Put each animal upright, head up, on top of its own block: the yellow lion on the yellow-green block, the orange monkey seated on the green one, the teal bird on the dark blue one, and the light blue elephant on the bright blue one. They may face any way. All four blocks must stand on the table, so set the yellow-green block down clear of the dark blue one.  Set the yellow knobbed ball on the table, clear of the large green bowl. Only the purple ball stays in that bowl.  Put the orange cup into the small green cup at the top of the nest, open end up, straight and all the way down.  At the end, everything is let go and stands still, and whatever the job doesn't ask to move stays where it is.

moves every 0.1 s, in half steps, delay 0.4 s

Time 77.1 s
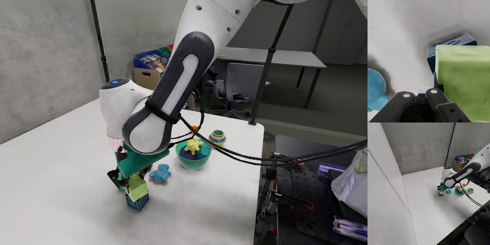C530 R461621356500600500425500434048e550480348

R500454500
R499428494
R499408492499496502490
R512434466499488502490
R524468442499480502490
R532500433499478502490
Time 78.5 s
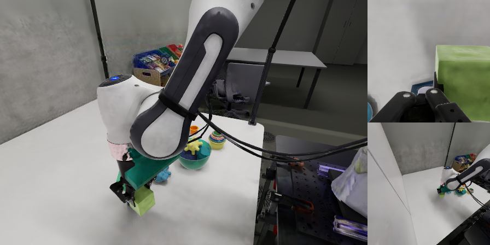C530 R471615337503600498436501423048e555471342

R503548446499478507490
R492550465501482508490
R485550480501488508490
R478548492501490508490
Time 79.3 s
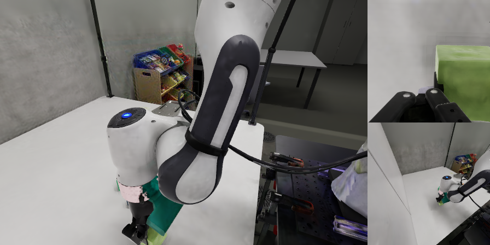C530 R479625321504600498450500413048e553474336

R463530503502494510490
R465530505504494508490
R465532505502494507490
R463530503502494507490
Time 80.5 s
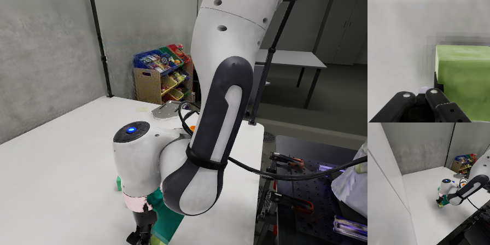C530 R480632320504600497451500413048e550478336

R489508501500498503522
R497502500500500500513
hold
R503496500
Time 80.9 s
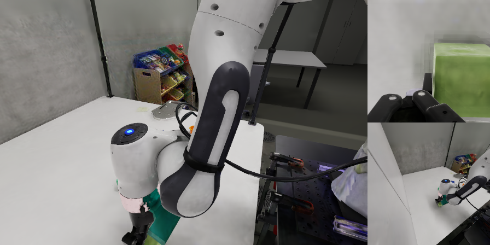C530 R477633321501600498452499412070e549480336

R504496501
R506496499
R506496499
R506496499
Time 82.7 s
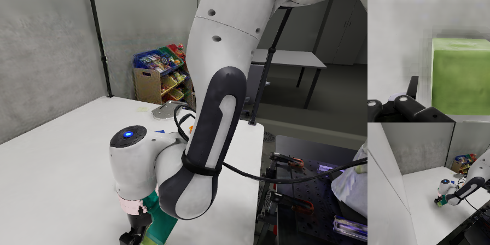C530 R476634321501600499453499412087e548481336

hold
R501476498
R501452498
R510428519500506500500
R519412539500510497500
R530420564501516496500
R539436579502520494500
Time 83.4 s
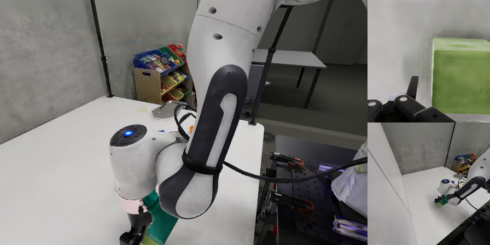C530 R476633321501600499453499412087e549480336

R542450584502522494500
R544460585502522494500
R542464584502522494500
R539464584502522494500
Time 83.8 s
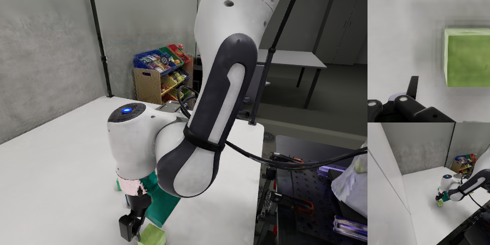C530 R477622327502600500448501414087e554472337

R539462584502522494500
R536462585502522494500
R536460585502522494500
R534460585502522494500
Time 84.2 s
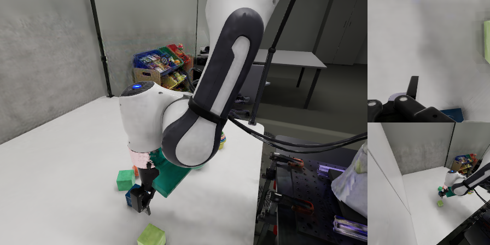C530 R484616340506600501440504420087e559466341

R534460585502522494500
R534462585502522494500
R534462585501522496500
R534462585501522496500
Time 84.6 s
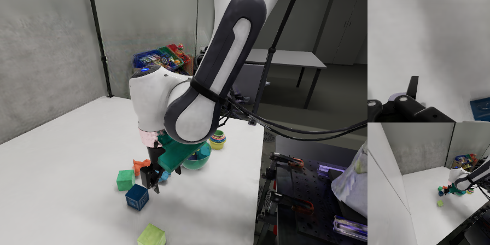C530 R490611352510600502431508428087e564461344

R534462585501522496500
R532462584499522494500
R531462585499522494500
R529464584499520494500
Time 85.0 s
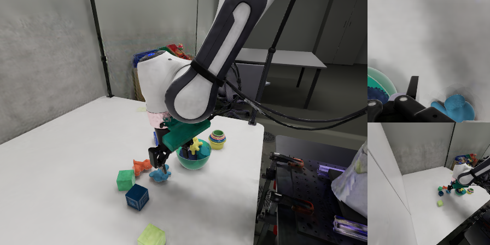C530 R495605365514599502424512436087e569458347

R525464586499520494500
R521466585499520494500
R513468578500518497500
R506474565500514497500
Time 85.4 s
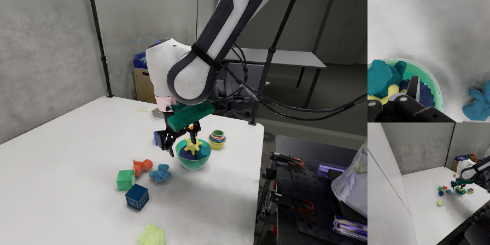C530 R503599379518598501417516447087e573455349

R502496548498510499500
R500512534
R498524527
R497530523498502499500
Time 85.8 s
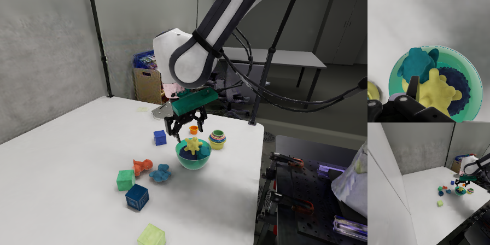C530 R508594389521598499413519455087e576454351

R495534522
R492530519
R489530520
R486530517
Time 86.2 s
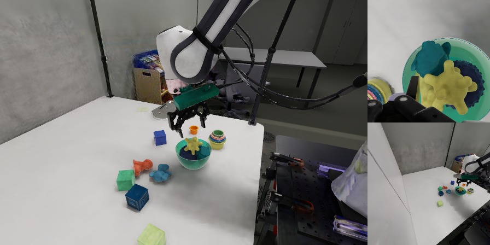C530 R510594393522597498411520458087e577454352

R485532518
R483532517
R482528519
R480524517
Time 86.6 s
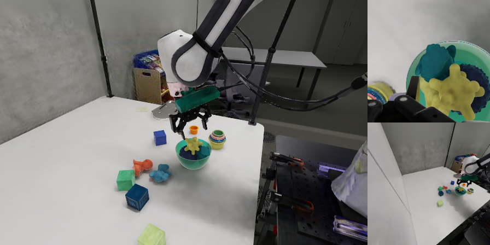C530 R512596394524597498411521459087e576455353

R479520519501500506500
R479518519501500506500
R479518519501500506500
R479518519501500506500
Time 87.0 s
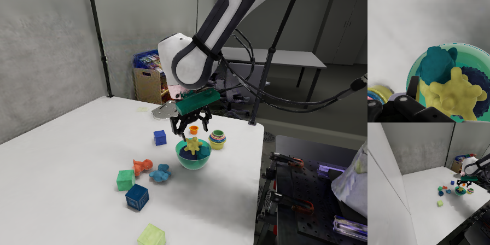C530 R512598393525597497412521459087e575455354

R482516516
R485512511
R489506507
R493502505
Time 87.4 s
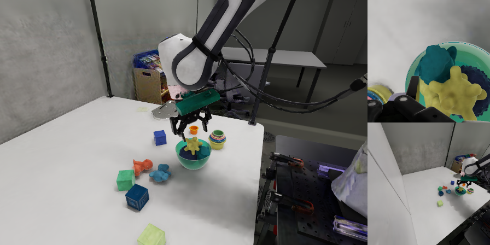C530 R512599394524597497411521459087e574456354

hold
hold
R503496497
R504498498
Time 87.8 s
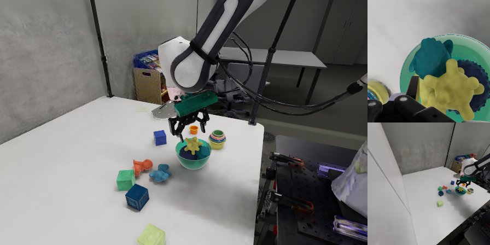C530 R510601396522597497411519459087e573457355

R504498498
R504498498
R504498498
R504498498
R504498498
R504498498
R504498498
R504498498
R504498498
R504498498
R504498498
R503498500498492496488
R502500501495486491488
R498504506493474484491
R490506512491466477500
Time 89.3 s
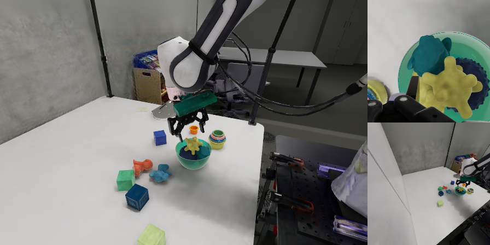C530 R510601396522597497411519459087e573458355

R482514519492460472500
R477522522493456468500
R474528525494454466500
R473530527495452465500
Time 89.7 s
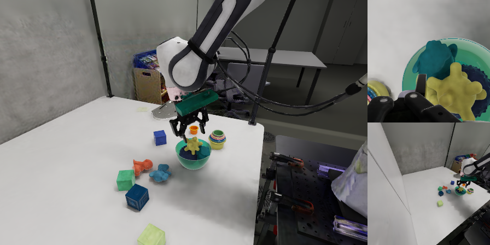C530 R512600396527596496415522451075e572458355

R476534526500458469500
R481538526502466473500
R489544522504478483500
R496544520503486490500
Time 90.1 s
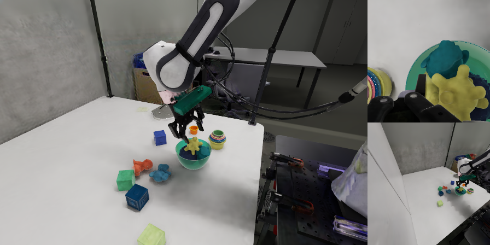C530 R512600397542591497431530434075e567463357

R502540520504492495500
R502532520505494497500
R496524520506496499500
R493524521504496501500
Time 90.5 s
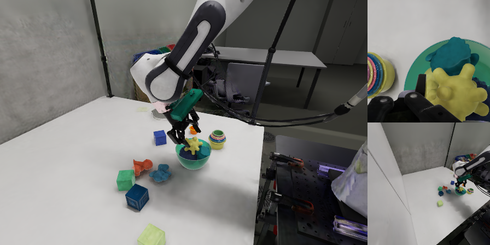C530 R512605398552585503446535424075e561470357

R491526521506496502500
R492530522506496502500
R493532521506496502500
R492530519506496502500
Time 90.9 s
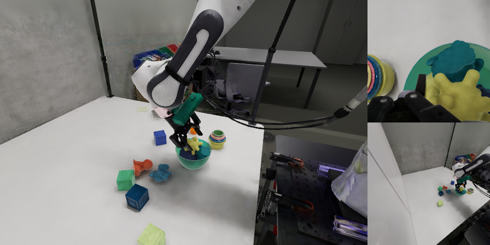C530 R514608398554584503448536423075e559472358

R490524518506496502500
R489520517506496502500
R489516517506496502500
R489514517506496502500
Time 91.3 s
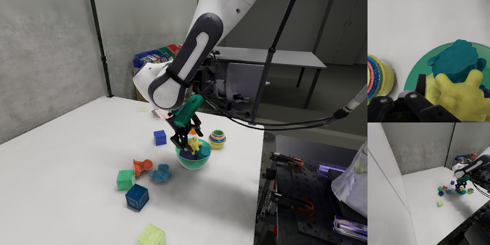C530 R514610399554584503448536423075e559473359

R489512514
R492510509
R492506506503500500460
R495502503503502500460
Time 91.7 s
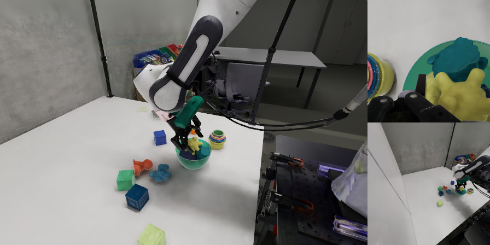C530 R514611400554584504448537423075e558474359

R497500500503502500460
R500498500500502500460
R501498498500500500460
R503498497500500500460
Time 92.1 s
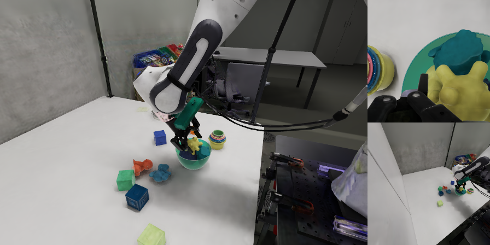C530 R513613401553584506449537422067e558475359

R503498497500500500460
R503498497500500500460
R503498497
R503498497
